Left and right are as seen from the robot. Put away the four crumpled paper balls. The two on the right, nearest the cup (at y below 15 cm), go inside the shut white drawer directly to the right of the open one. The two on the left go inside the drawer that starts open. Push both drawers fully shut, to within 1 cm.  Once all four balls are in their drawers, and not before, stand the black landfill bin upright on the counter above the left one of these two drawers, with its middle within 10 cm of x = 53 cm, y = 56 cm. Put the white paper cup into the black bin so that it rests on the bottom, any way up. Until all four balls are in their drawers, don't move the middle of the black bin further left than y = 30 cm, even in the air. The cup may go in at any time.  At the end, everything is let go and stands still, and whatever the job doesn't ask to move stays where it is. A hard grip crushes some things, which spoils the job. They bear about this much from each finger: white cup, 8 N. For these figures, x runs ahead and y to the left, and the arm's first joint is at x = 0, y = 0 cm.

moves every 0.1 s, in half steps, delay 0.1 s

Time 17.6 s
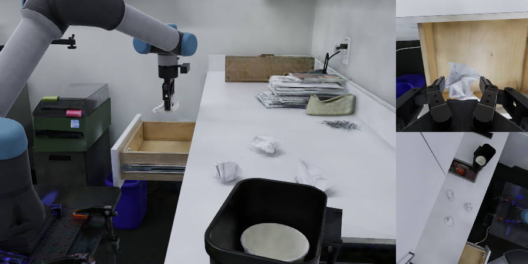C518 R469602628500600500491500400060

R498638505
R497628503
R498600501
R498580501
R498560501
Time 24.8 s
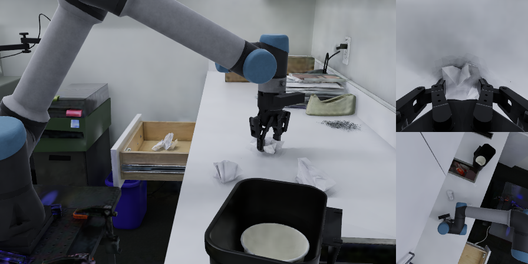C518 R550598518500600500418500443049

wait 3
R498480501
R498458501
R479432522500488500490
R457418543500474500490
R426436578500466500490
R410462597501466497490
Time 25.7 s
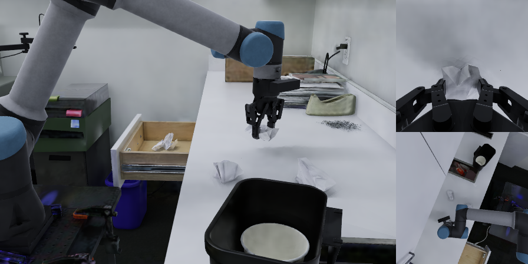C518 R541586527499600500427499432049

R396484609501466497490
R396486609501464497490
R396486609499464498490
R396486609501464497490
R395488608501466497490
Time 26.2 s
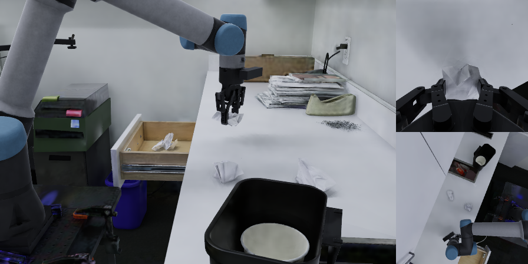C518 R519585549499600500446499416049

R392488606502466499490
R391490605499466498490
R389492604501464497490
R387496598501464497490
R384498597502462499490
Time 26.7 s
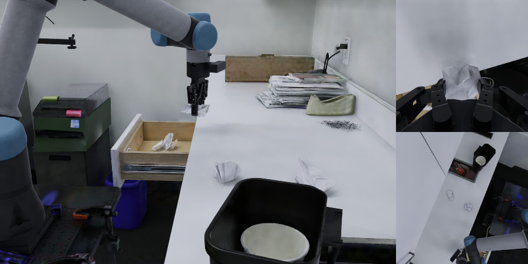C518 R494586572499600500471500404048

R382510591502462499490
R383522589502460499490
R402562572500468500490
R419592561499476498490
R455628533499490498490
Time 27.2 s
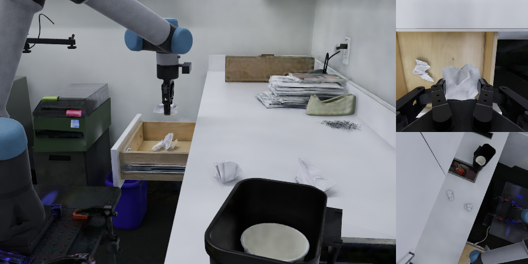C518 R470596590499600500497500400048

R477638518
R495638504
R497628503
R498602501
R500580500
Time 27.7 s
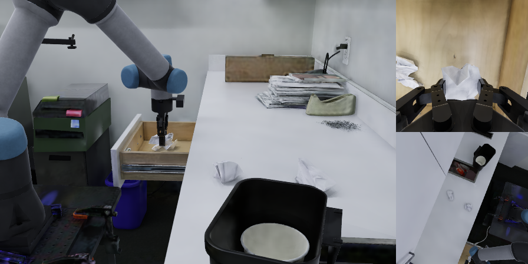C518 R467625593500600500499500400048

R500558500
R500552500
R499532503500500500520
R501514502500500500520
R501500502500500500520
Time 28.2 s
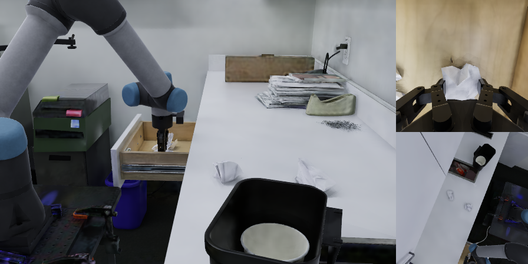C518 R467635592500600500499500400054

R501498502500500500514
hold
hold
hold
R501476502
R500454500
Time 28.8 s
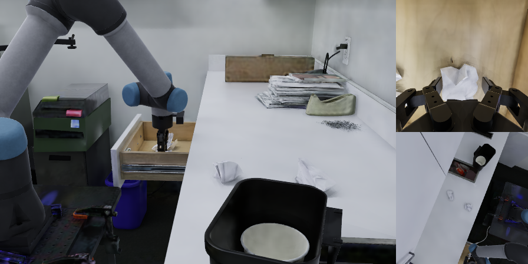C518 R467635592500600499499499400068

R501408502502500495500
R503376501503500490500
R489352500502500478500
R475350497498502468500
R425390492499502461486
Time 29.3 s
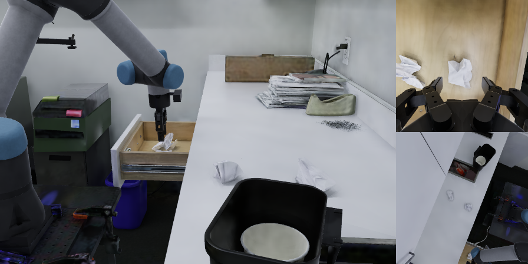C518 R465610592511599499499499400068

R386430486500502463486
R354474482502502467475
R352486482500502468488
R351500479500502468477
R351502479500502468487
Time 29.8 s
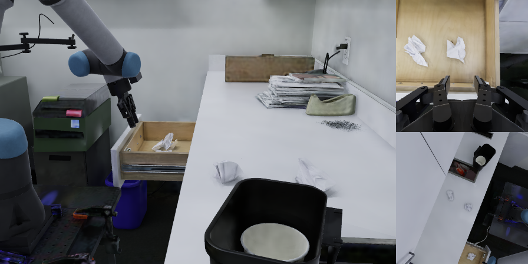C518 R436602588537593498497499400042

R374538482501502465481
R395574487500502463492
R446616490500502463493
R483630494500502468500
R517614495499502477500
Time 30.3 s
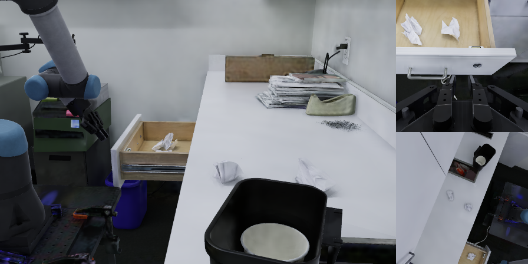C518 R416620585561579497495500400023

R524586497500500483500
R532542498501500491500
R533520497
R531502496
R524502497
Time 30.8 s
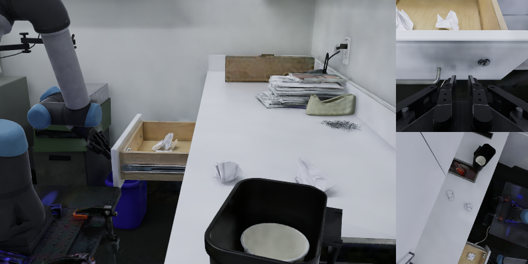C518 R423631585567574497495501400023

R523502497
R523502497
R523502497
R523500497
R535500496
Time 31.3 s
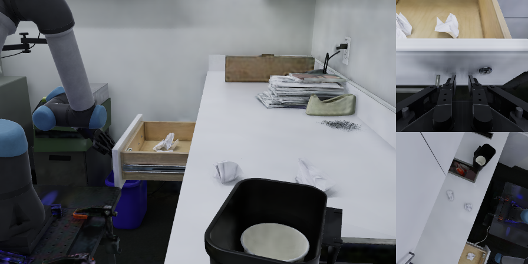C518 R427632585567574497495501400023

R547500494
R579502494
R600502492
R619502490
R619500490
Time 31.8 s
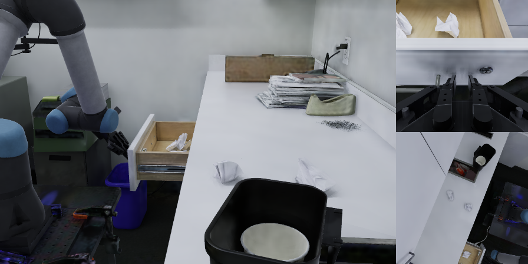C518 R444632584567574497495501400023

R620500492
R620500492
R620502492
R620502492
R618500493
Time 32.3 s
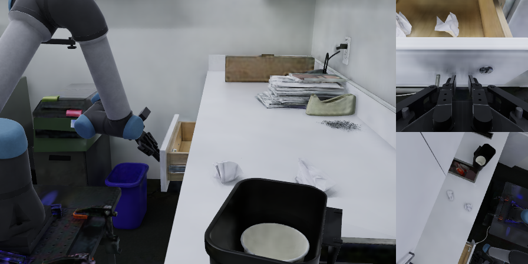C518 R474632582567574497495501400023

R620500492
R607500493
R595500494
R569498496
R557498496
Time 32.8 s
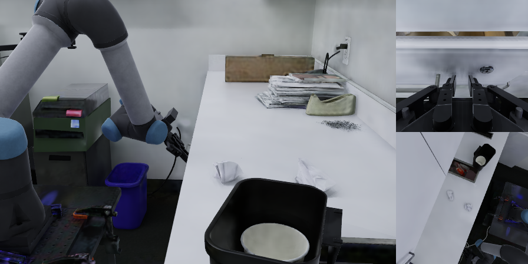C518 R494632581567574497495500400023

R540500497
R532500498
R516500498
R508498499
R504498498
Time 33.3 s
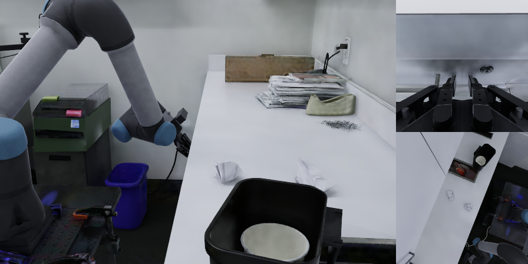C518 R499632581567574497495500400023

R504498498
R504498498
R504498498
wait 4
R484492498
R464488495
R448484467481494506500
R442484444462486513500
R446482414443478519500
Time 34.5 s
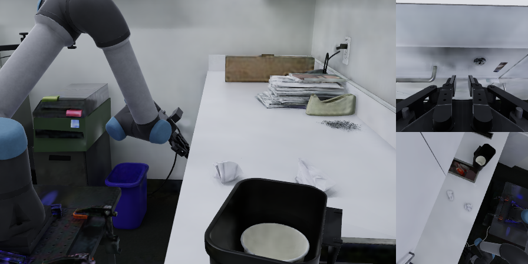C518 R491630573563577489500485401023

R446484403439476520500
R454486398435474520500
R460488402436476522500
R470488400436474522500
R477490395436476522500
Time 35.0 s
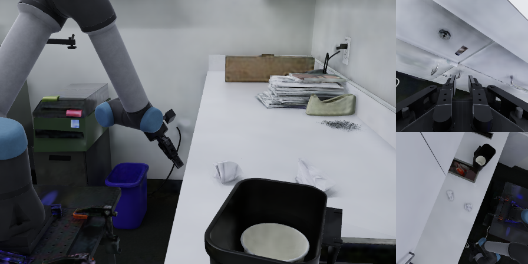C518 R483628553555575463521445419023

R487490389436474522500
R495490387436476522500
R506490381436476522500
R512492376435476520500
R517494383437476521500
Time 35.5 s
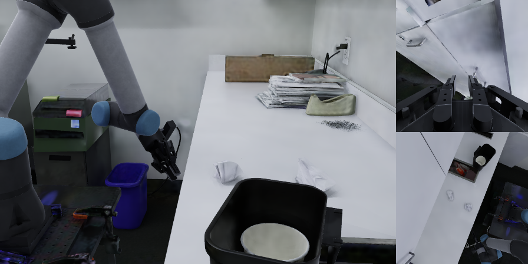C518 R483626526554558439545419462023

R518498391441478520500
R515500420455484516500
R510500440466488512500
R504500472483494507500
R498502486493496503500
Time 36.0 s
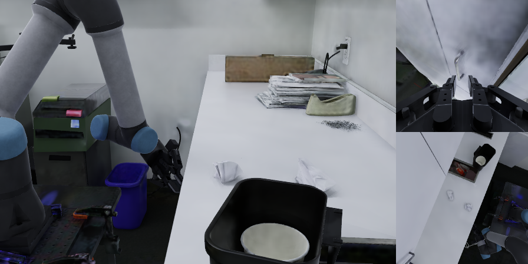C518 R486625509556542429557418496023

R497504499
R495504498
R496504500
R496502500
hold
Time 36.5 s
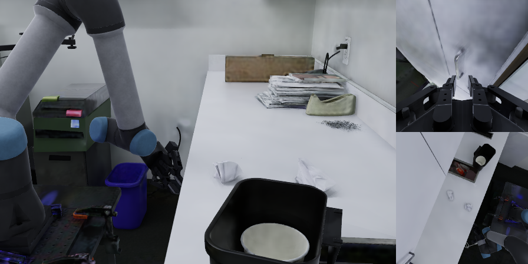C518 R486625509556542429557418497023

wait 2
R505510487
R513520473
R519528462
R520530464
R517528474
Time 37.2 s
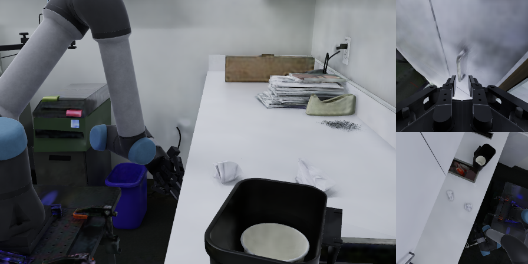C518 R489630503557542429557418497023

R515524483
R513520488
R513520490
R510514494
R507506497
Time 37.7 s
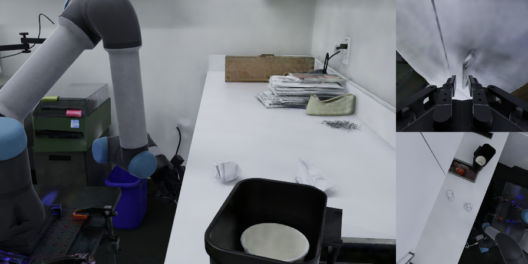C518 R491634501556542429557418497023

hold
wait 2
R495500498
R487500499
R478502500499502503500
R477500503
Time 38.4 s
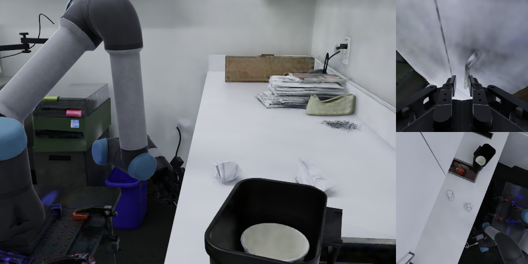C518 R490635501556542429558418497023

R460498503500500511500
R443498504502500516500
R424498505503500524500
R421498506502500527500
R427498506502500525500
